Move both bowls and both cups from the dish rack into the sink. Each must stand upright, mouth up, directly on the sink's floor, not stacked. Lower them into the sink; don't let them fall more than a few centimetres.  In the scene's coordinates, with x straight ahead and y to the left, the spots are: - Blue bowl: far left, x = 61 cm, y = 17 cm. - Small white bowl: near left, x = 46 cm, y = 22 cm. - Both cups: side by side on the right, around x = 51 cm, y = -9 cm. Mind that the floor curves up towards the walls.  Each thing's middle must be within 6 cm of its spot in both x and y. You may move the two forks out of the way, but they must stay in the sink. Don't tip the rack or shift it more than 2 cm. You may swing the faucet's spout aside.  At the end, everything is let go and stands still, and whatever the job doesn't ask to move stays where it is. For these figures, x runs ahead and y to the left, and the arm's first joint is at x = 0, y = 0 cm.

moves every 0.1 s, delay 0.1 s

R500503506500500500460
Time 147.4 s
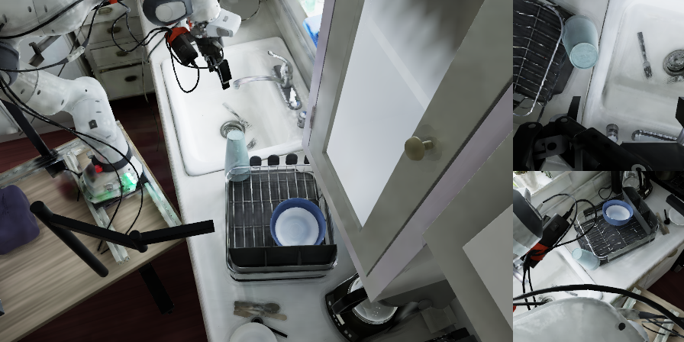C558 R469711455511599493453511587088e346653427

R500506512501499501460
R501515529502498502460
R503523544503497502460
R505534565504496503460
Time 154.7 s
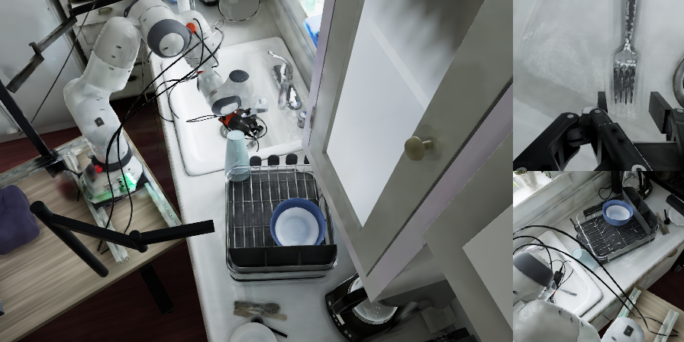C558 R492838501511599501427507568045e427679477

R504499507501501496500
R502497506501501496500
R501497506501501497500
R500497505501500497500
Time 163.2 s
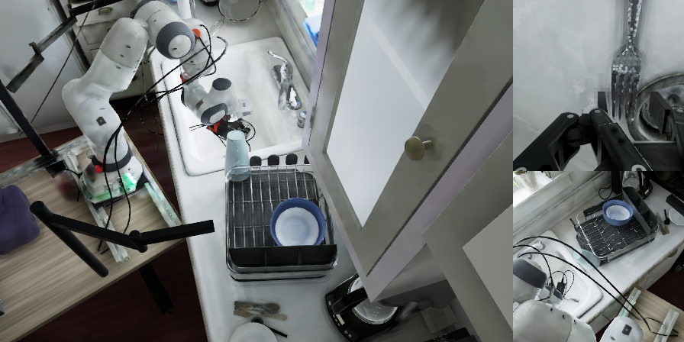C558 R477847507514599505417509555045e429685483

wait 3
R500493500
R500486500
R500473500500502500500
R500460500500503500500
R499461502500510500500
R497466502500517500500
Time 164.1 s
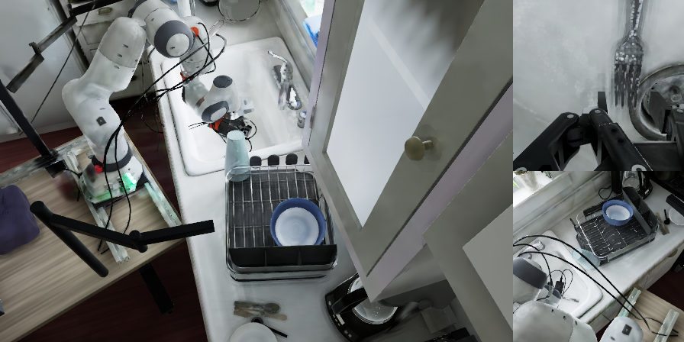C558 R479844508514599505418509556045e427683483

R496477504501529500500
R496487508501537501500
R497493513502544501500
R501495516502547500500
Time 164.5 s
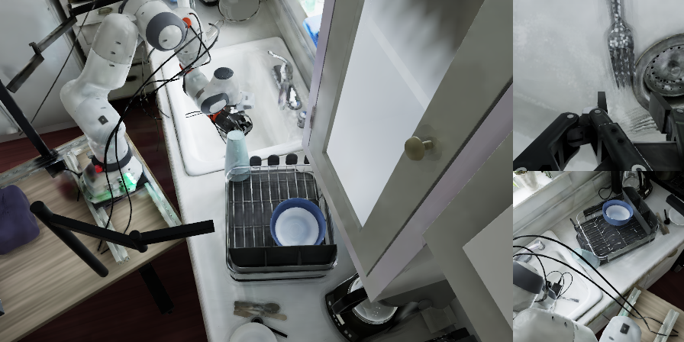C558 R480838510514599502439507579045e421679485

R505496518502549500500
R507498519502550499500
R509501519502550499500
R510503519502550499500
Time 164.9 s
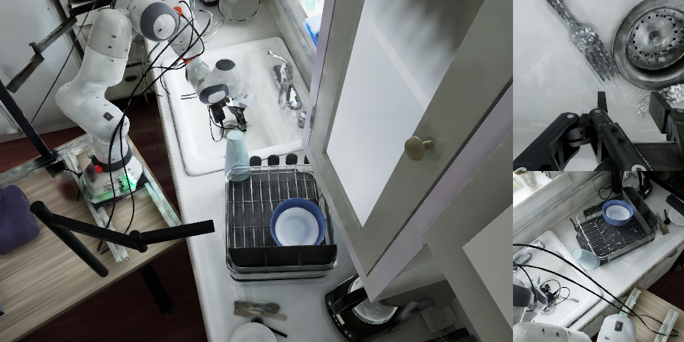C558 R481836515514599498483504598045e415680493

R510504519502550499500
R511503519503550499500
R511503520503550499500
R511503520503550499500
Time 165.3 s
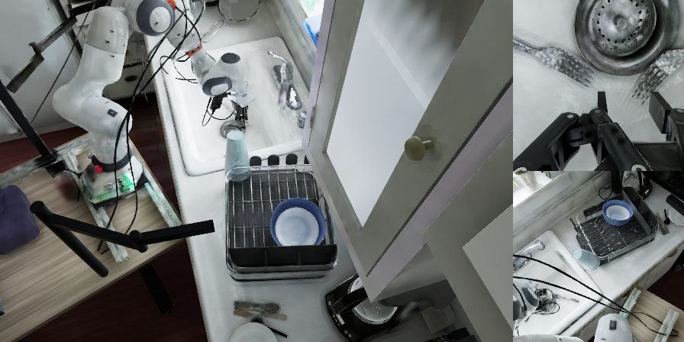C558 R483837519511599495525502597045e410683499

R510502519502545499500
R509502517502540499500
R507502514501531499500
R505501511501523499500
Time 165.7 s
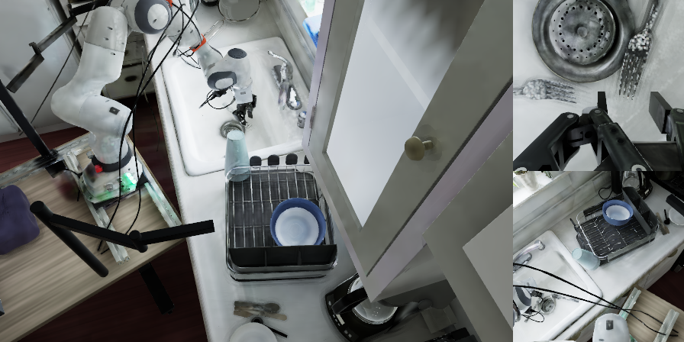C558 R485838524508599492566501575045e408688504

R503501508501515499500
R502500505500509499500
R500499504500506499500
R500498504500504499500
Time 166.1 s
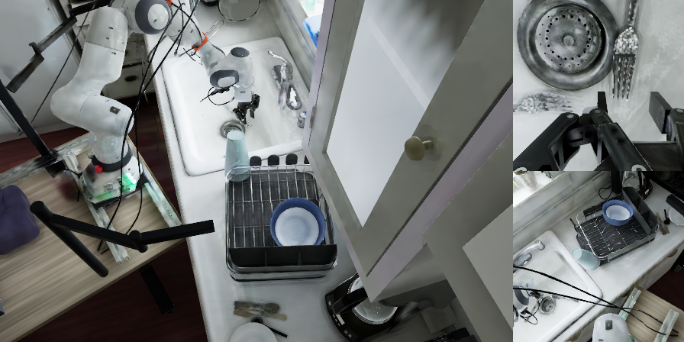C558 R486839525507599491573500569045e407690506

R499498504500504499500
R499498504
R499499502
hold
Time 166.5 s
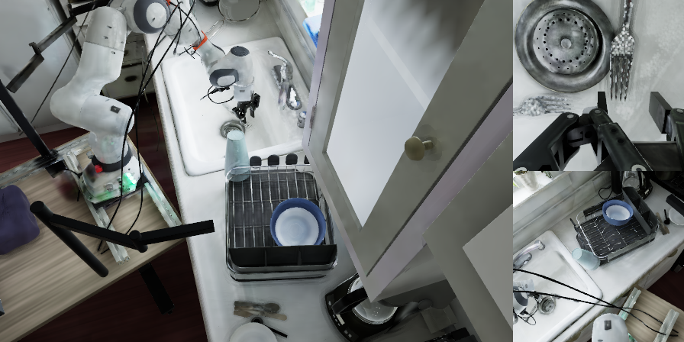C558 R486838526508599491575500566045e406690507

hold
hold
hold
hold
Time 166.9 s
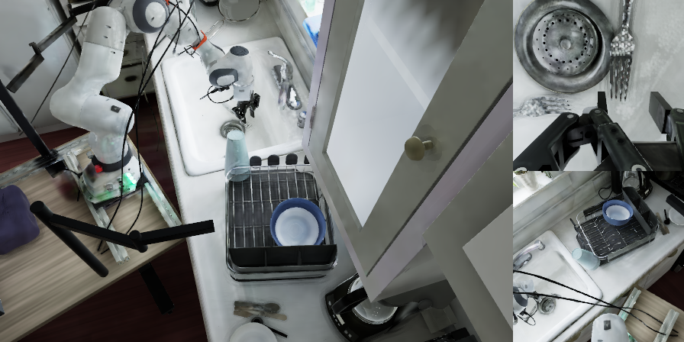C558 R486838526508599491575500566045e405691507

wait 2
R500506499
R500512497
R501522495501500500500
R503530495
R505531497
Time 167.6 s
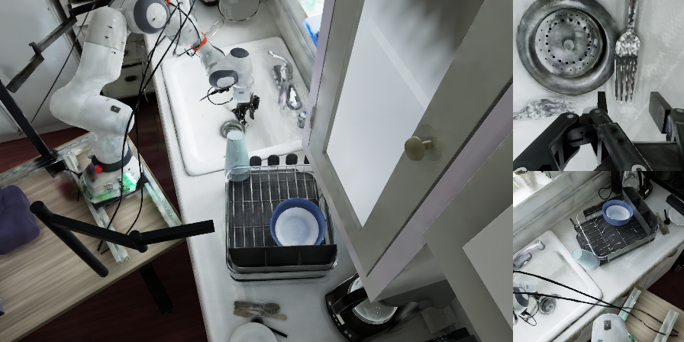C558 R485842525507599490576501565045e406693508

R508529498502498499500
R508520501502497498500
R507512503503497498500
R506505504503497498500
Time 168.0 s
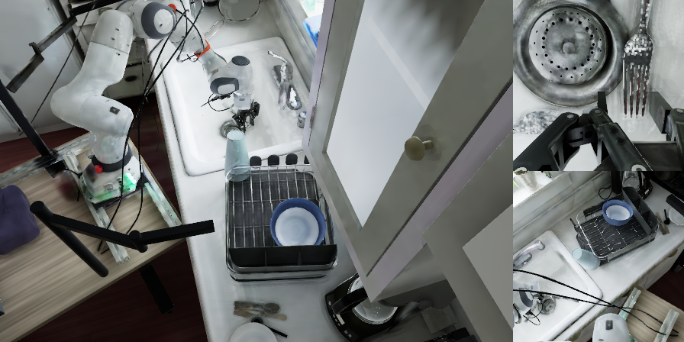C558 R486848523507599490576501564045e409697508

R504501504503498499500
R504500503502498499460
R504500503502498499460
R503500502502498499460
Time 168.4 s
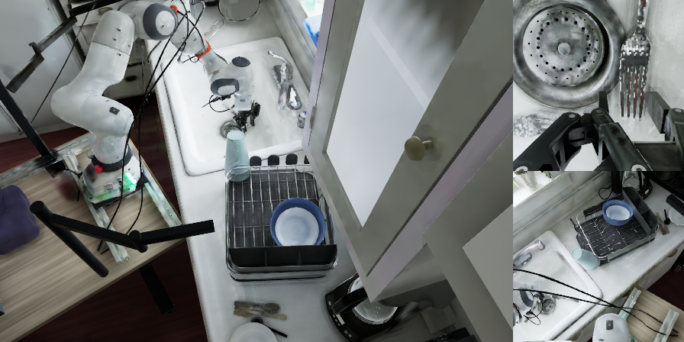C558 R487849524507599491576500565033e410698508

R501500501501498499467
R500500500501499500476
R499499500500500500479
R498500500500500500479
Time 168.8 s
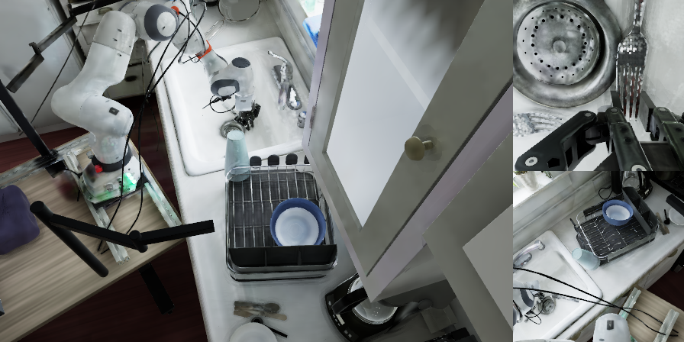C558 R487849524508599492575499566022e411698508

R498499500500500500479
hold
R498499499
R498499499
R498499499
R498494499
R498489499500499500490
R499487500500493500490
R500486501500487500490
R501488501499477500490
R501490501499469500490
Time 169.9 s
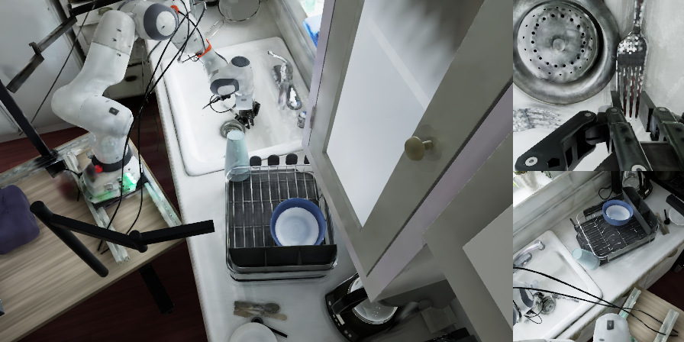C558 R488847526509599494568498573022e411697507

R503492501498462500490
R504493501498458500490
R504493501499456500490
R504493502499454500490
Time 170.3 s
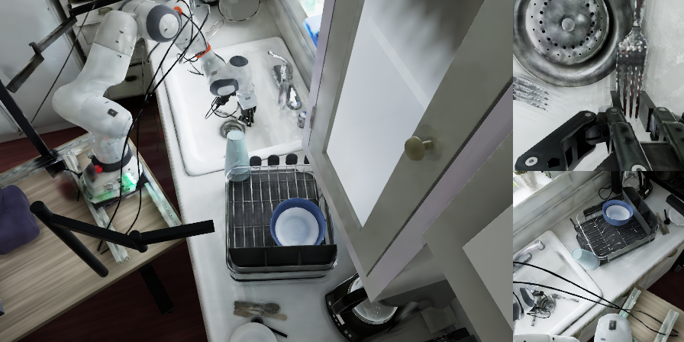C558 R489847527512599498535498594022e415694503

R503493501499456500490
R503493501498457500490
R502496500498464500490
R501499499498470500490
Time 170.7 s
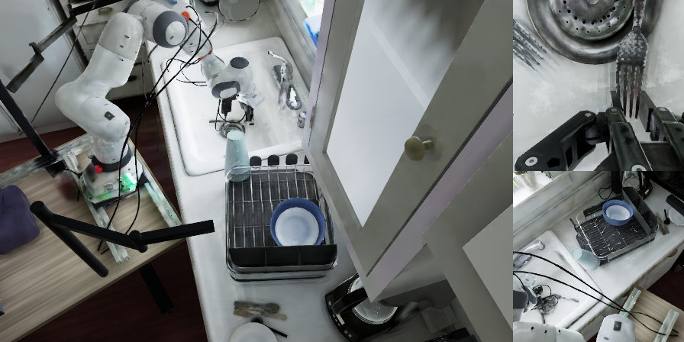C558 R491846529512599503493498600022e420693498

R499505497498480500490
R499511496498487500490
R499510496498493500490
R500509495498496500490
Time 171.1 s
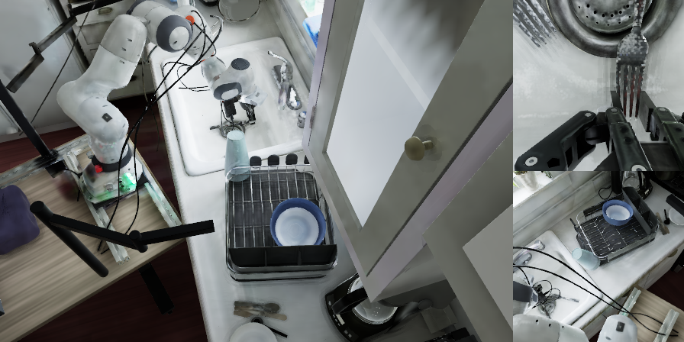C558 R490846530511599505478497597022e423692495

R501507495498497499490
R502506495498498499490
R502506495498498499523
R501506494498498500523
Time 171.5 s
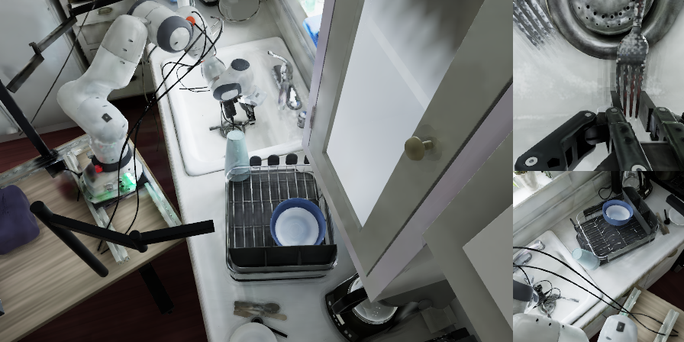C558 R490847530511599505477498597022e424693495

R502506495498499500523
R502504496499500500516
R502502498499500499508
hold
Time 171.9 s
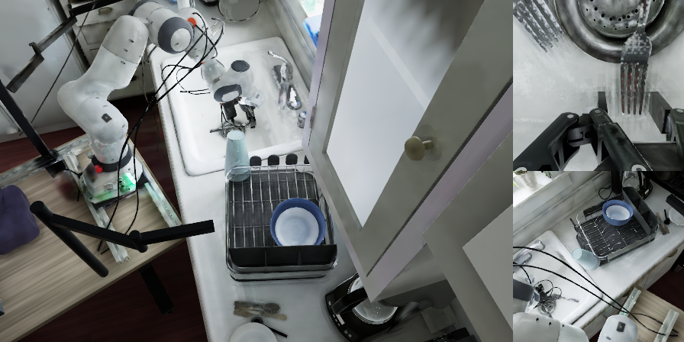C558 R490848528510599504475499597045e424693495

hold
hold
hold
hold
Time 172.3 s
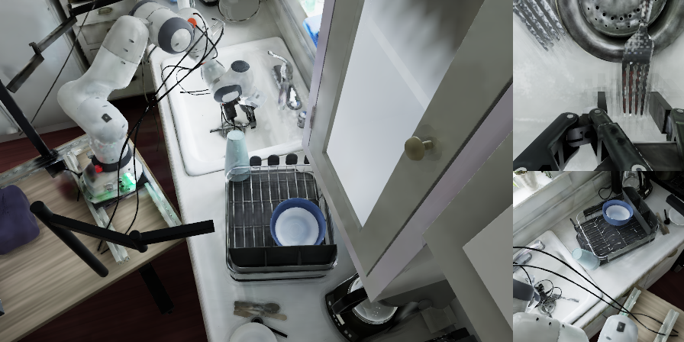C558 R490848528511599504475499597045e424694495

hold
hold
hold
hold
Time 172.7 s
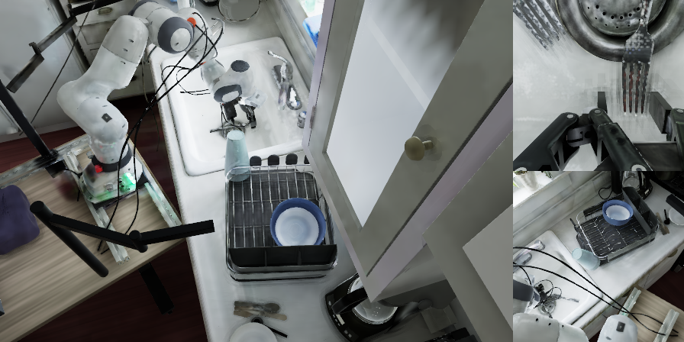C558 R491848528511599504475499597045e424694495

hold
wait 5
R500494500
R500488500
R499470499501501501500
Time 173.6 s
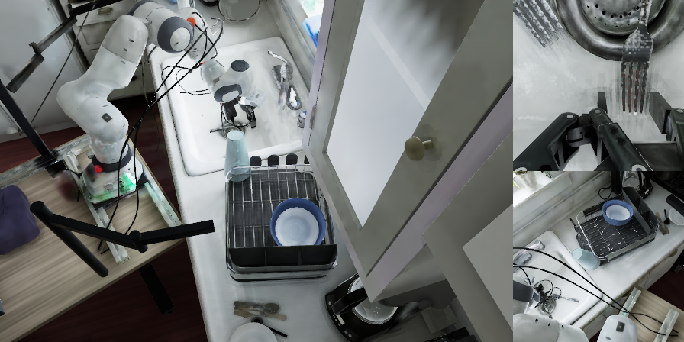C558 R491848529512599503475500597045e423693495

R497453498501502502500
R492436492504507505500
R485426483506512509500
R477416469510518513500
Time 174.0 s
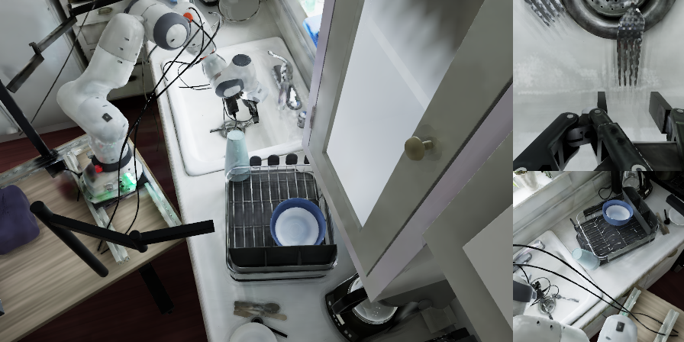C558 R494836529512599505480497598045e421685491

R472409458513522517500
R467405449516524518500
R463403445518523518500
R461410447519520516500
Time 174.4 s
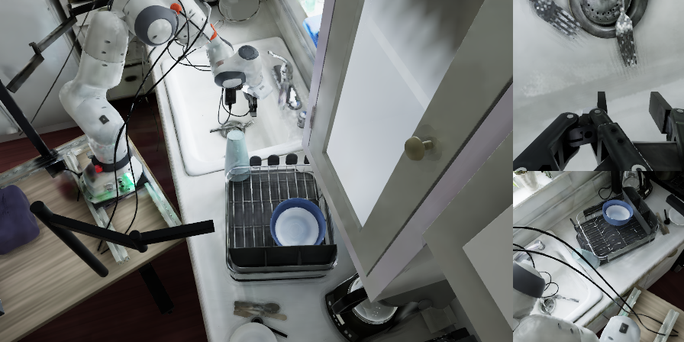C558 R492813517502599516506484598045e415668475

R460417451519518514500
R462432460518514511500
R465443468516512509500
R468452472516510507540
